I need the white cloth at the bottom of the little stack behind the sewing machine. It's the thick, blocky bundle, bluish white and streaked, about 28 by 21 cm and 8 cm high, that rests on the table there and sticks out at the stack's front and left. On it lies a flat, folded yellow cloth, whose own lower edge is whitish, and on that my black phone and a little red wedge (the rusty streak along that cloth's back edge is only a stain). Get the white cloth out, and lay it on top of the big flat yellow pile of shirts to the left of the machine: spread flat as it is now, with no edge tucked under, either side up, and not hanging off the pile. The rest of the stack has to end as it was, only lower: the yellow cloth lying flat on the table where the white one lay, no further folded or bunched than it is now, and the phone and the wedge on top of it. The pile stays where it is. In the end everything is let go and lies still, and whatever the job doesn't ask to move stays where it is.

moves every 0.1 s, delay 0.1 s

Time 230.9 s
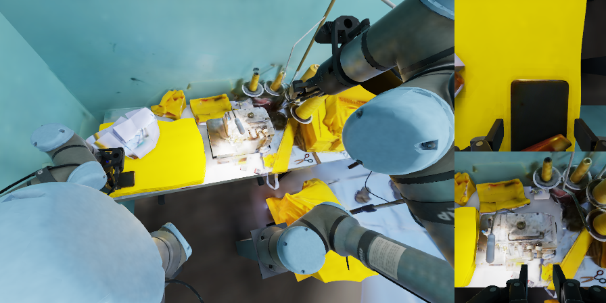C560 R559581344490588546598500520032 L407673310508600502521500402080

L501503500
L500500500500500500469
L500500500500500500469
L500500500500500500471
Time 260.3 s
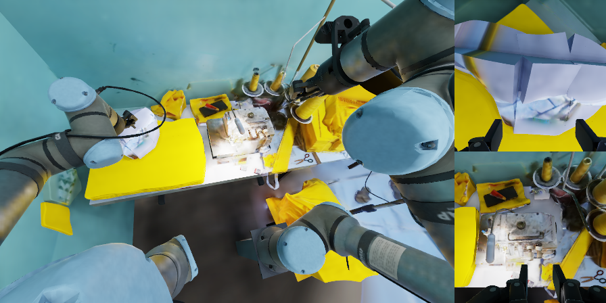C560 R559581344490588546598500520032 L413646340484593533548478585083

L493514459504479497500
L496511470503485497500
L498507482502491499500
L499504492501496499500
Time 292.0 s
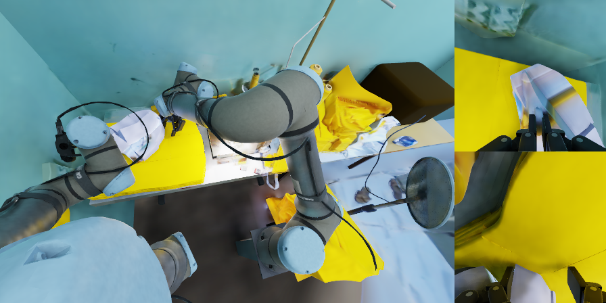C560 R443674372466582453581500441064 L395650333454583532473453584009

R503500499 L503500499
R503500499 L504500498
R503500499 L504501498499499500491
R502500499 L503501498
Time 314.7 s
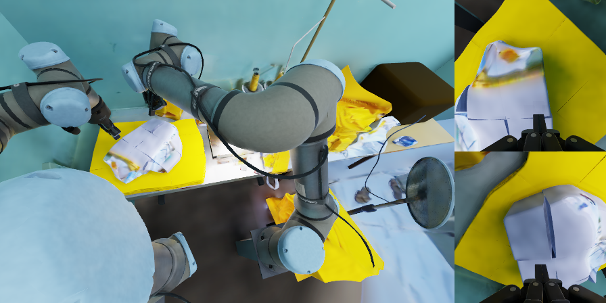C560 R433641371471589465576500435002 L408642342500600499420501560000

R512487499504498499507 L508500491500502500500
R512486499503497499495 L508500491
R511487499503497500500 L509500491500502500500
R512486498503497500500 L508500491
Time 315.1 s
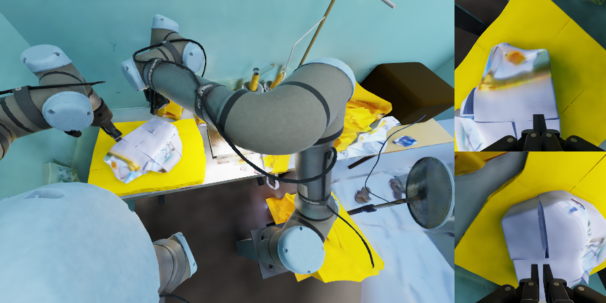C560 R438637370473591468578501438009 L410642338500600499421501561000

R512486499503497499500 L509500492500502500500
R513486499503497499500 L508500492500502500500
R508490500502498499500 L507501494
R508489499503498500509 L507501493499502500500
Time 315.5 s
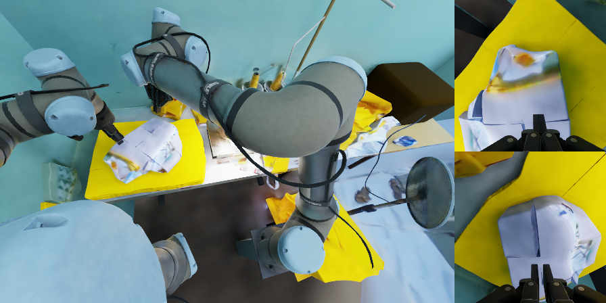C560 R442632370475592471580503441009 L413642336500600499422500563000

R509489499503498500509 L507501493
R512486498503497500508 L509500491500502500500
R512486499503497499500 L508500491500502500500
R513486499503498499500 L509500491
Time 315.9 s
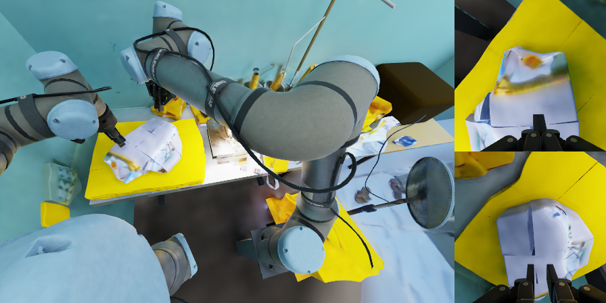C560 R445629370477593473582504443018 L415643333500600499424500565000

R512485499504498499500 L509501491500502500500
R512485498503497500500 L509501491500502500500
R512486499503497499500 L508500492500503500500
R508490499 L506500494
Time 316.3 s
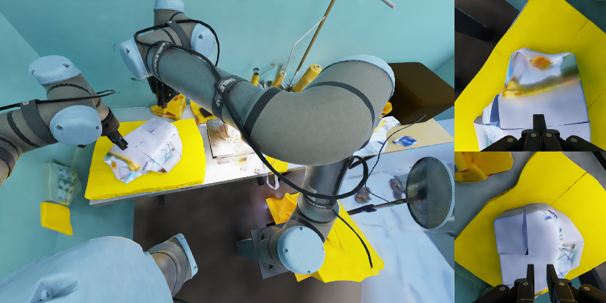C560 R449624369479595476584505446018 L418643330500600499425501566000

R509491499503498500508 L507501494
R510490498503498500508 L507502493500501500500
R513487498504497500508 L509502492
R513487499503497499500 L508501492500502500500
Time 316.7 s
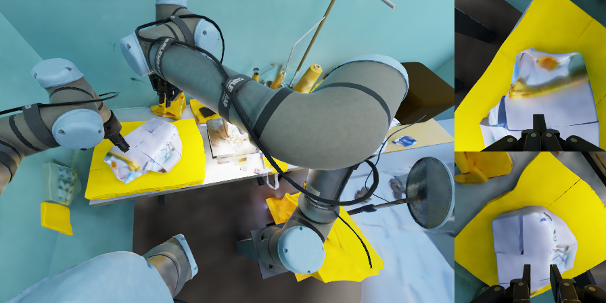C560 R453621369480596479585507448025 L420643328500600499426501568000

R513488498503497499500 L509501492500503500500
R513488498503497499500 L508502492
R513487498503498500500 L509502492
R513487498503497499500 L508502492500502500500
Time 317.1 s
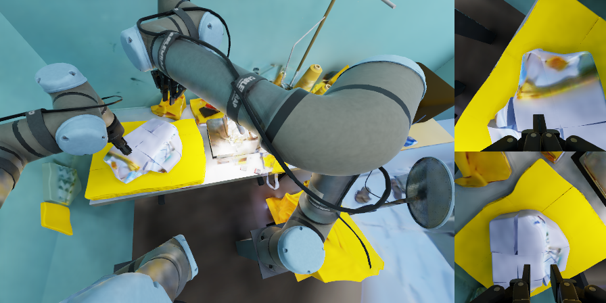C560 R457617368482597482588508452026 L422644325500600499428501569000

R514488498503498499508 L509502492
R514489498504497499508 L509503492
R514490497504497500507 L509504493500502500500
R514490497504497500500 L509504493
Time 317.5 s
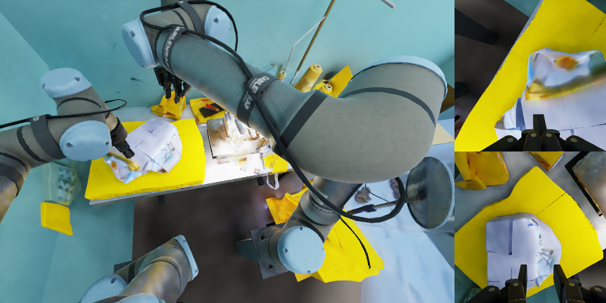C560 R462614368483598485589508456034 L425645323500600499429501571000

R515490497503497499500 L509504493
R515489497503497499500 L509503493500501500500
R515490497503497499500 L509504493500502500500
R514490497503498500500 L509504493
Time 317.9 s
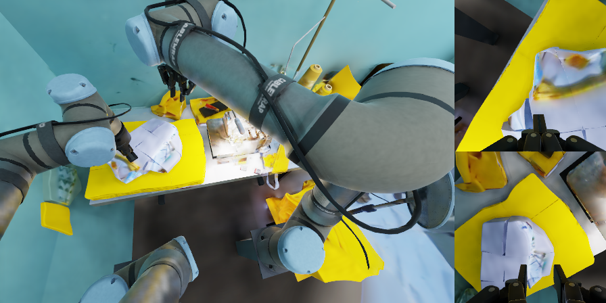C560 R467611367485598489591509459034 L428646320500600499431501572000

R514492497503498500506 L509504493
R515492497503497499506 L508504494500502500500
R515492497504497499506 L508505494
R516492496503497499500 L508505494
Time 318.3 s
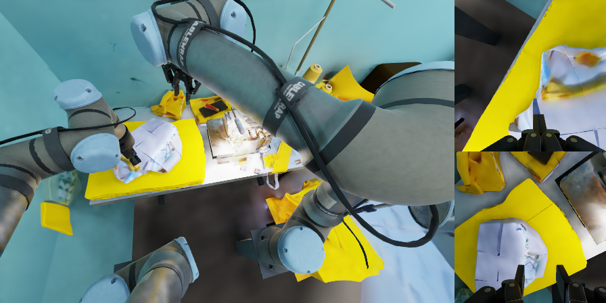C560 R472608366487599492592510463040 L431647318500600499432501574000

R516493496503498500500 L509505494500501500500
R516492496503497500500 L509505494500502500500
R516492496504497499500 L509505494
R515492496504497499500 L508505494
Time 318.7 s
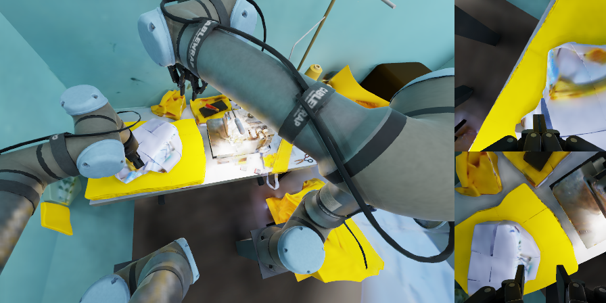C560 R477606364487599496594511466040 L434649316500600499434501575000

R515494496503498499507 L507506496500501500500
R515494496503498500507 L506506497
R516494496503497500506 L505506497
R516494496503497499500 L505507497
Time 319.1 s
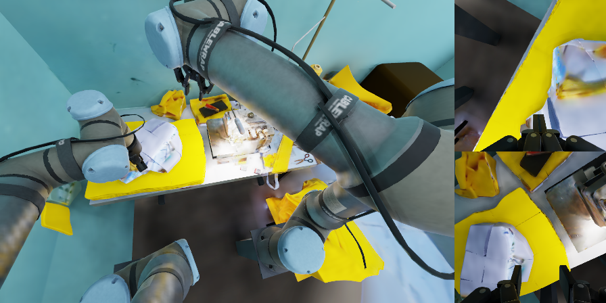C560 R483604363488599499595511470047 L435651315500600499434501575000

R516494496503497499500 L505507497500501500500
R516495495503498499500 L505507497
R516494495503497500500 L505506497
R516494495503497500500 L505506497
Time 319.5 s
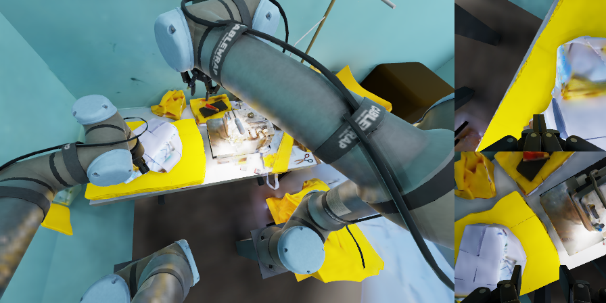C560 R488603362489599502596511473047 L437653314500600499435500576000

R511496497503498500500 L504504498
R511496497503499499507 L502505499
R512496497503498499507 L501506500
R516494495503497499506 L501507500
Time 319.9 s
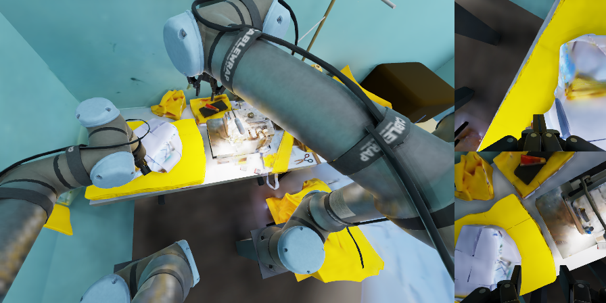C560 R493601361490599506597511476054 L437655314500600499435500576000

R516495495503497500500 L502507500
R516494496503498500500 L502507500
R516494496503498499500 L502507500
R516494496503497499500 L501507500
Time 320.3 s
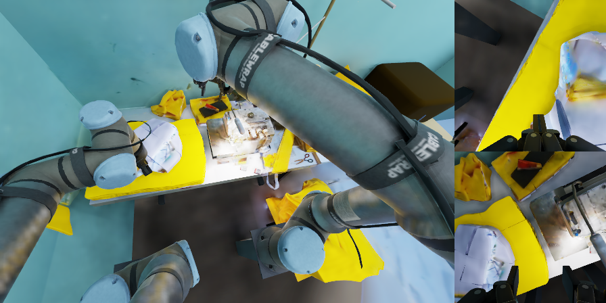C560 R498599359491599509597511480054 L438657315500600499435500576000

R517495495503497499500 L502507501
R512497497 L502505500
R511496497502498500507 L502503501
R512496497503498500507 L501502502
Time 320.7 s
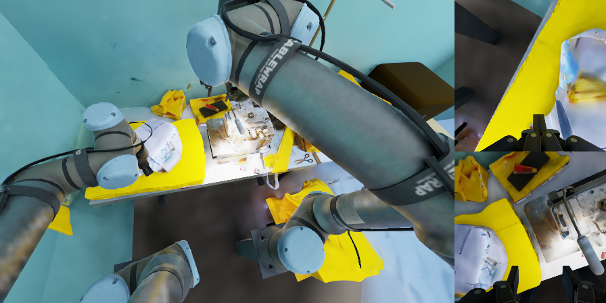C560 R503598358491599511598511483054 L438659315500600499435500576000

R516494495503497499506 L500502504
R516494495503498499500 L500502504
R516495495503497499500 L500501504
R516495495504498499500 L501501504
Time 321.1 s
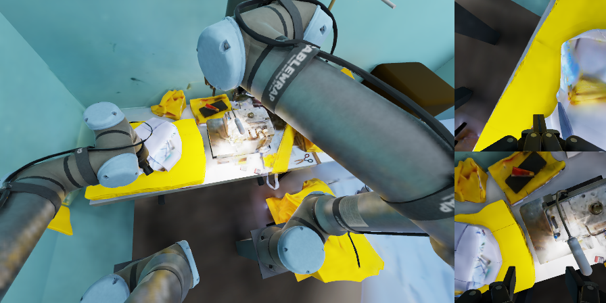C560 R508597356492599515599510487060 L437660316500600499435501576000

R516495496504497499500 L501501505
R516495496503497499500 L501502504
R511496497 L500501503
R511496497502499500507 L500500502
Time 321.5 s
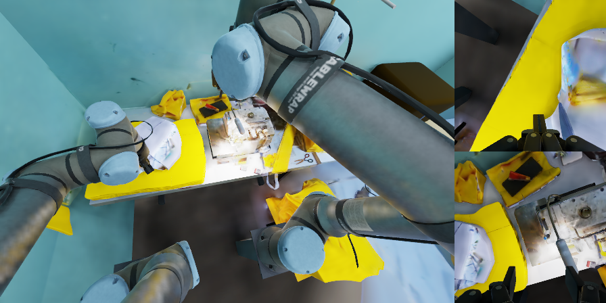C560 R513595355492598519599509491060 L437660318500600499435501576000

R513496496502498500507 L501500503
R516495496503498500507 L501500503
R516495496503497499500 L501500503
R516495495504498499500 L500500502
